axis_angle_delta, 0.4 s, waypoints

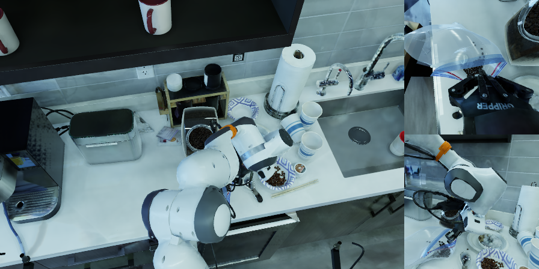R 526 42 58, -10 50 -86, 98 20 0, 6. Camera -53 21 1251, 53 11 -84, 21 -98 0

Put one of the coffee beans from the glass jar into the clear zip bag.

position: -0.1 -0.2 -0.1; rotation: -0.68 0.73 0.03 0.6; gripper: 0.2
